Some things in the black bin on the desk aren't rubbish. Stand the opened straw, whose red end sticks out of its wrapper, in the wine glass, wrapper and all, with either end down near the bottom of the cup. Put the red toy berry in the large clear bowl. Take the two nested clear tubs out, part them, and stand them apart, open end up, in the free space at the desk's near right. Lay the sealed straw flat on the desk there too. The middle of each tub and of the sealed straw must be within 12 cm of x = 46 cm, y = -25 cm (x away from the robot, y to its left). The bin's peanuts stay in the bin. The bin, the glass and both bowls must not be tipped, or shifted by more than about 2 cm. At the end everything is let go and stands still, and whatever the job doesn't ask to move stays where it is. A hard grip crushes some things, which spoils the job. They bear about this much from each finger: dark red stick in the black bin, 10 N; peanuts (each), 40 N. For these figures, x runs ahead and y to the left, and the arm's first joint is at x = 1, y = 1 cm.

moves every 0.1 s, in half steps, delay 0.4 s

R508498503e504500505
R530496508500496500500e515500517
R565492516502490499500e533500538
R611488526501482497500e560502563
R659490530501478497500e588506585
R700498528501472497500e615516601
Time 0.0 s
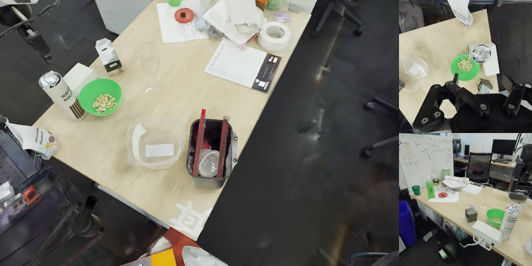C563 R395631378494600502428495569090e326523293

R734510520498468496500e642530611
R758526506497464497500e664546611
R774542488494462496500e679566605
R700536489496470500500e640556574
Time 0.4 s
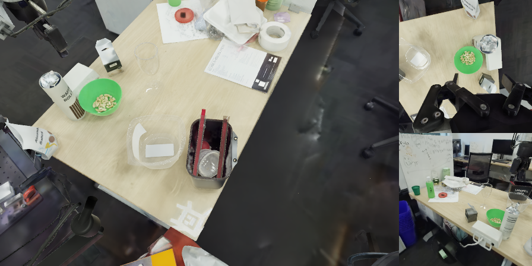C563 R411629381496600504423494563090e334524299

R698546476494470501500e645570561
R702552460496466500500e647584546
R721560435495462498500e656602533
R727574410496464500500e661616520
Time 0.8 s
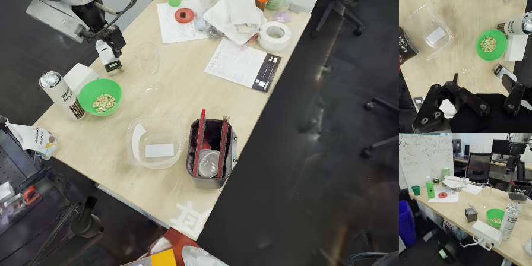C563 R447633379499600504414497550090e352529311

R715584398496466500500e655626507
R687584400496468500500e638626498
R655576411496470500500e616616493
R618558430496476500500e588598490
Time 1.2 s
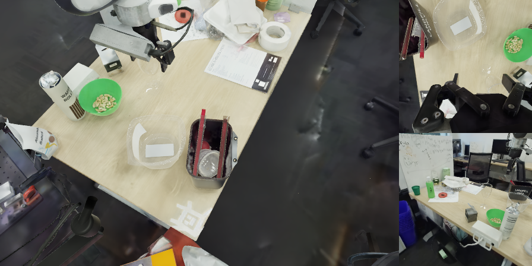C563 R476641369500600502407499536090e372540316

R581536456496482502500e560574492
R546512481498488501500e536548497
R525498497498492501500
R512490503498494501500
